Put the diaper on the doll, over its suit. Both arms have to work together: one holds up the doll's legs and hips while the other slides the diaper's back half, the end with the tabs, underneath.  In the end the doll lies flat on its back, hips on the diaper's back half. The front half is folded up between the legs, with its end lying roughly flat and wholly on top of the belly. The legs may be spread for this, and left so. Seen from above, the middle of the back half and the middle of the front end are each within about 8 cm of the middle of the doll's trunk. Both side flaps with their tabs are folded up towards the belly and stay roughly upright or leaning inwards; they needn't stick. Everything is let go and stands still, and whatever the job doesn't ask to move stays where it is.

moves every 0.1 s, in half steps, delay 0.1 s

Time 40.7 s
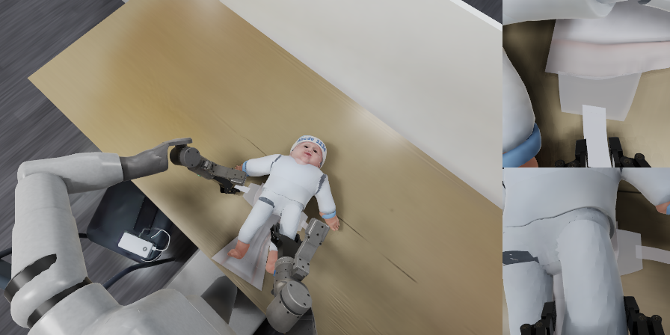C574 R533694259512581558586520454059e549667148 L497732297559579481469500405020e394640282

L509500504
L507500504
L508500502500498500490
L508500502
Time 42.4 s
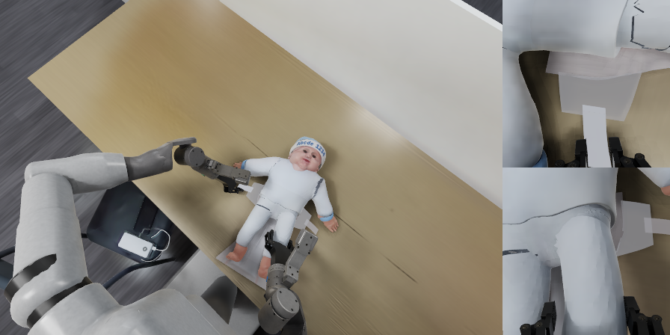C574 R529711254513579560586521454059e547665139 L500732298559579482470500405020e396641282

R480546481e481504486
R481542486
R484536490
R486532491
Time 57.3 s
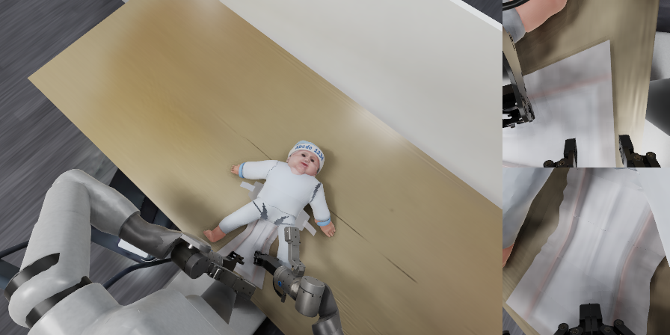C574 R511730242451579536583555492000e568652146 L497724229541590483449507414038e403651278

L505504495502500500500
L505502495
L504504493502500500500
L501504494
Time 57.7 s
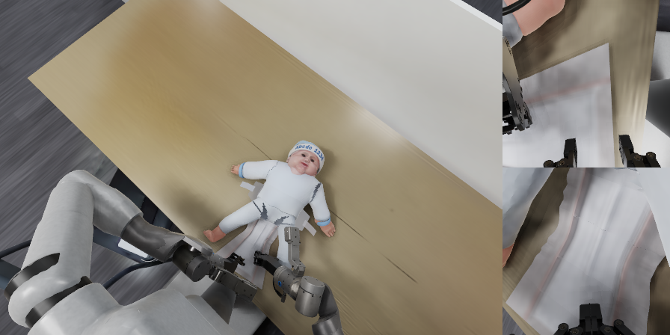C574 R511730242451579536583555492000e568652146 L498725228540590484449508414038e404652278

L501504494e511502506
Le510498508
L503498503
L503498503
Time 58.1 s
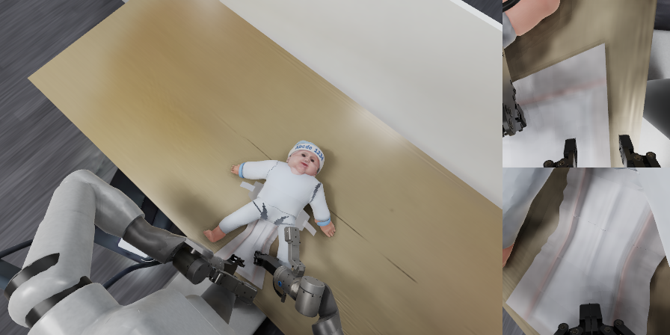C574 R511730242451579536583555492000e568652146 L498725227540590485449508414038e405653278

L504498501
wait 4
R498502502 L498504502502502500500
R496502501 L493510503
R493502503 L491512502
R491502502500502502500 L491512504
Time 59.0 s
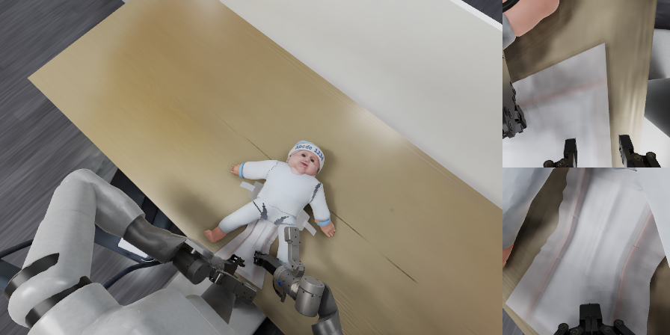C574 R511730242451580536583555491000e568653146 L497726227540590485448509415038e406652279

R491502502 L493510505500502500500
R494504501 L493510503e503488513
R495502503 L495508505e505490513
R496502501500502500500 L495508505
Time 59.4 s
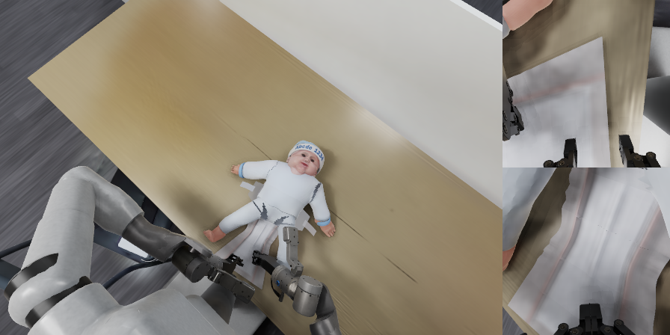C574 R510730243451579537583555491000e568653146 L496728228540590484448509415038e405651280

R496502501 L495506503
R496504501 L498506502
R498506502 L500508502
R498508500 L500510502
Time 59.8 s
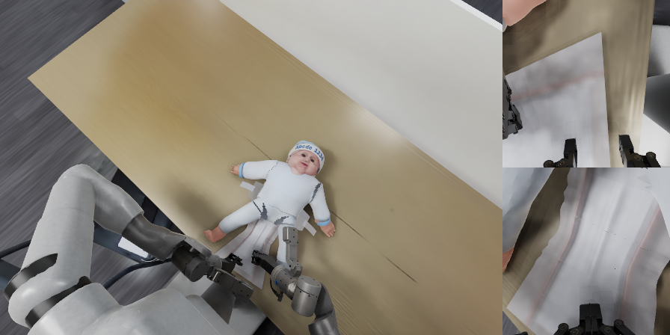C574 R510731243452579537583555490000e567654146 L495729228540590484448508415038e406650281

R496506499 L500508500
R496506501 L500508500e508496508
R496506501 L500508500e510494510
R498506500 L502506502
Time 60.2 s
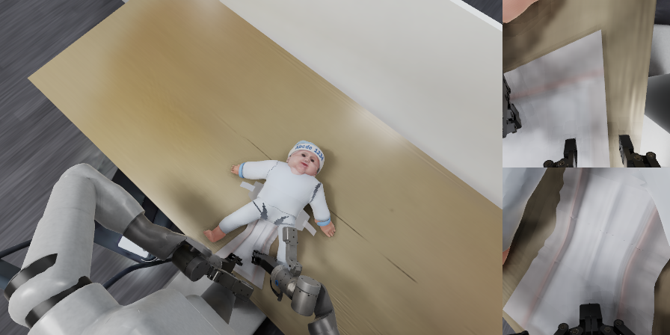C574 R510733243452579537583555490000e567654146 L495731228540590484448509415038e406650281

R498506500 L500504500
R498506502 L500506500
R496506501 L500506500
R496504501
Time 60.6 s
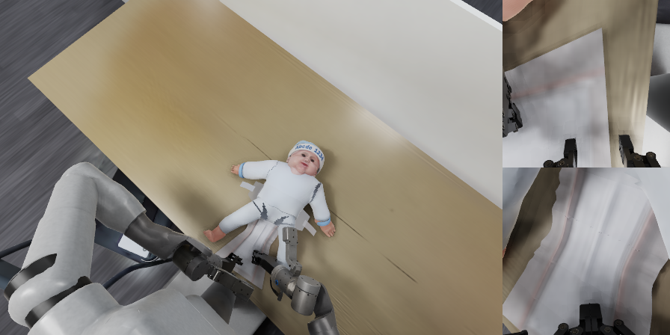C574 R510734243452579537583555490000e567654146 L495732228540590485448509415038e407650282

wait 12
L500498502
L500494502
L503496505
L505496507
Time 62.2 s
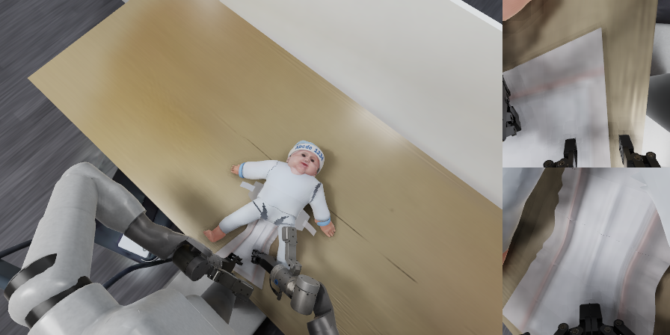C574 R509734243451579537583556490000e567654147 L495732228540590484447509415038e407650282

L506498510
L506498510
L506500510e510492512
L506500510e511490515
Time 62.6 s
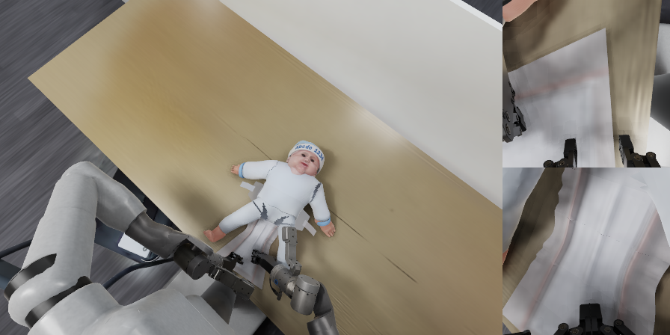C574 R509734243451579537583556490000e567654147 L496732229540590484448508415038e408650283

L504500511
L504498509
L503500507
L504500509
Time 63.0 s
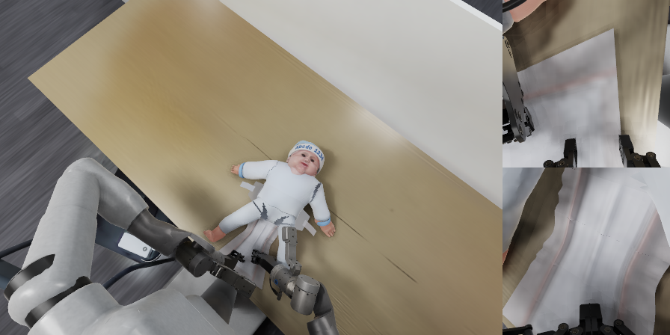C574 R509734243451579537583556490000e567654147 L497731230540590485447509415038e409649284

L504500509
L504498509
L503498507
L503500505
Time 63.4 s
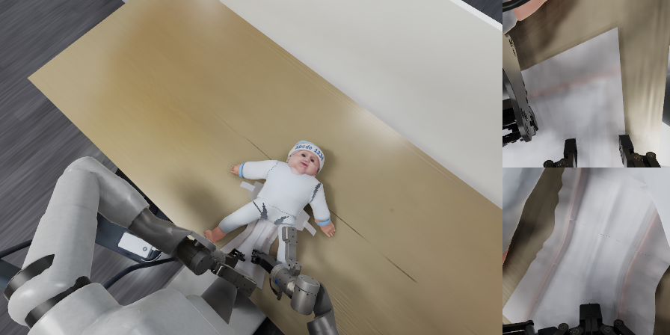C574 R509734243451579537583556490000e567654147 L498732231540590484447509416038e409648285

hold
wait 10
L500496500
L500492500
L500486500
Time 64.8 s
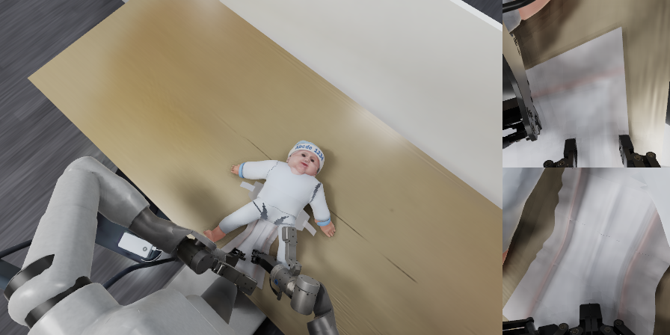C574 R509734243451579537583556490000e567654147 L498731232540590484448509415038e409648285

L500484502
L502480502
L503474505
L507472508e507484516
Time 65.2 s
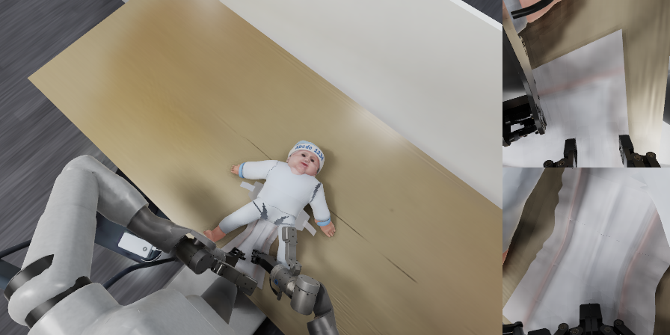C574 R509734243451579537583556490000e567654147 L498727232540590484448508415038e409647286

L508472510e508482518
L506478510
L506480511
L509478514
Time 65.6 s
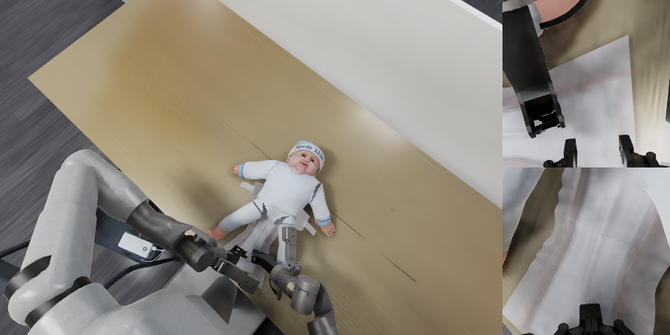C574 R509734243451579537583556490000e567654147 L499723234540590484448508415038e410644288

L509480514
L506488510
L503494507e510486512
L503496507e511484515
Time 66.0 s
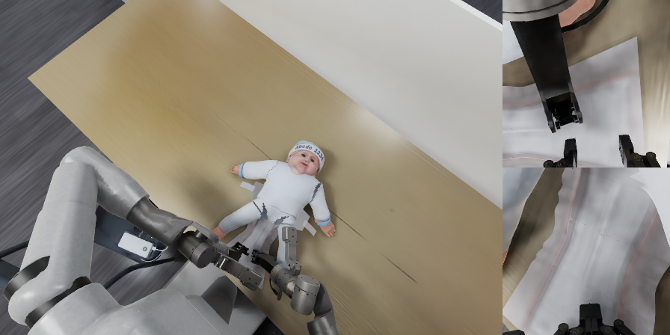C574 R509734243451579537583556490000e567654147 L501720237540590484448508415038e411642289

L502496509
L503496507
L501498504
L503498505
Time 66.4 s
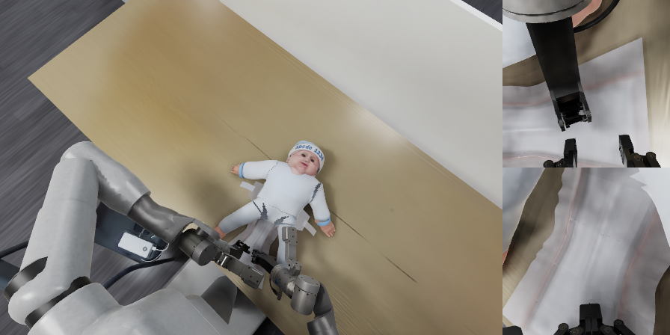C574 R509734243451579537583556490000e567654147 L502719238540590484447509415038e412641291

L503496507
L503496507e508486512
L501498504e508488510
hold
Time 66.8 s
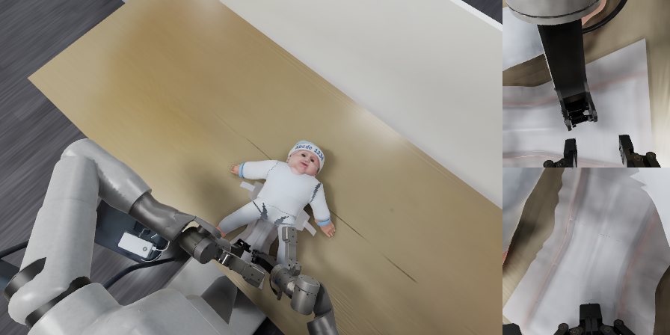C574 R509734243451579537583556490000e567654147 L503718239540590484448509415038e413639292

hold
hold
hold
hold
hold
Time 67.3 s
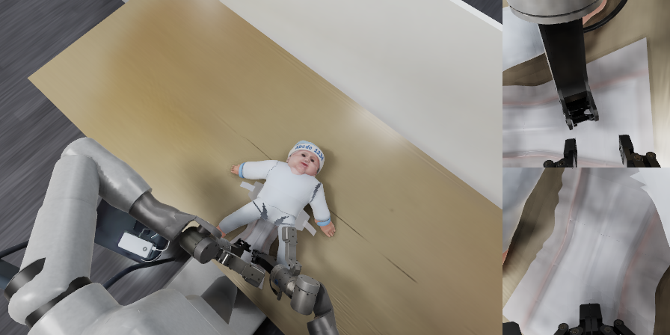C574 R509734243451579537583556490000e567654147 L502718239540590484448509415038e413639292

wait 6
L493506492
L489512483
L483516474
L486514472
L486514472e506506499
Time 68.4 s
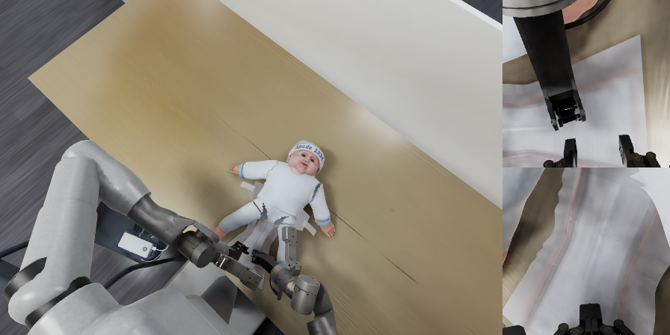C574 R509734243451579537583556490000e567654147 L500721236540590485448509415038e413641292

L489510477e508500502
L490510481
L491512484
L488514481
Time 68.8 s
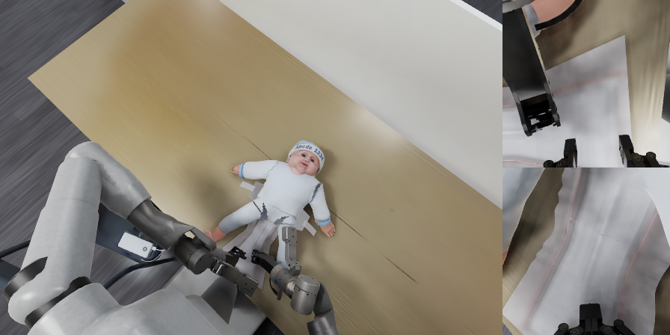C574 R509734243451579538583556490000e567654147 L498724232540590485448509415038e414642291

L489512483
L491512484
L493510486
L492508488
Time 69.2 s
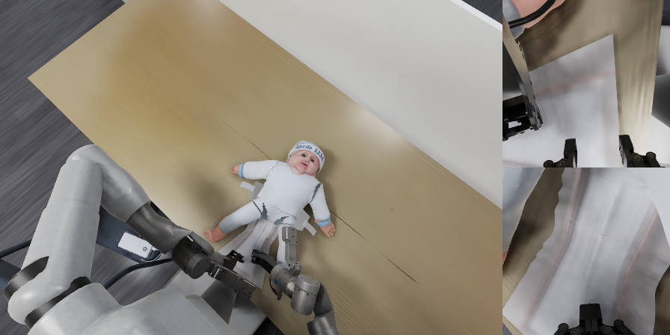C574 R509734243451579538583556490000e567654147 L496726230540590485448509415038e414643290

L496508491e509498504
L497510493e513496507
L498510498
L498510498
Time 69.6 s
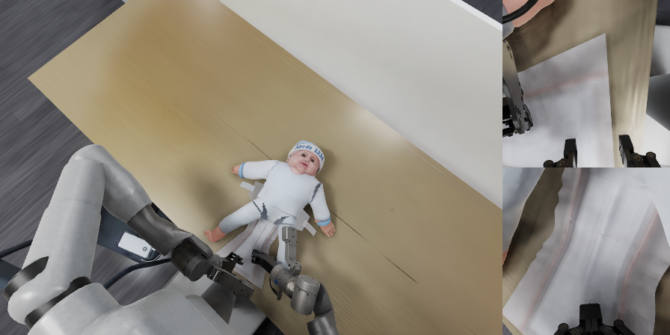C574 R509734243451579538583556490000e567654147 L496727229540590485448509415038e415643290

L498510498
L498508498
L497508495
L499508496
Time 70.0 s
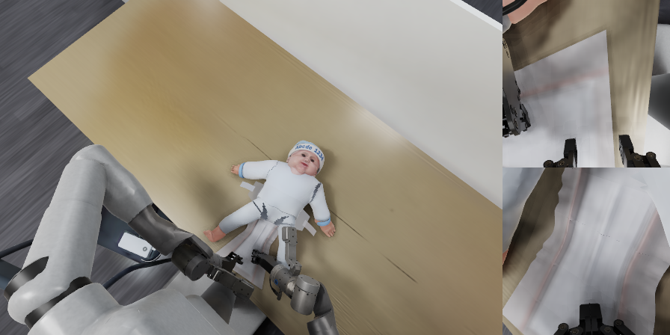C574 R509734243451579538583556490000e567654147 L496729229540590485448509415038e416644290

L499508496
L499508496
L499506496
R501502496 L498506498
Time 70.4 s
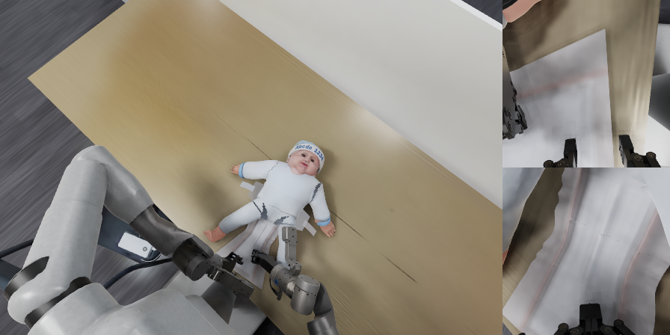C574 R509734243451579538583556490000e567654147 L496731229540590485448509415038e416644290

R501504496 L499506496
R498504498 L499508496
R500506498 L499506496e509496504
R501506496 L498506498e509496506
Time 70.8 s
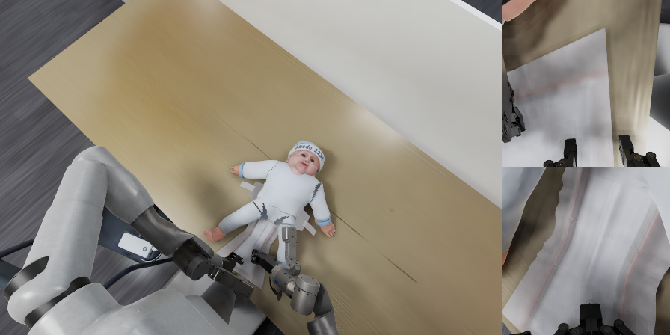C574 R509734243451579538582556490000e567654147 L496732229540590485448509415038e416644290

R501508496 L500504500
R501508496
R503508495
R503508495
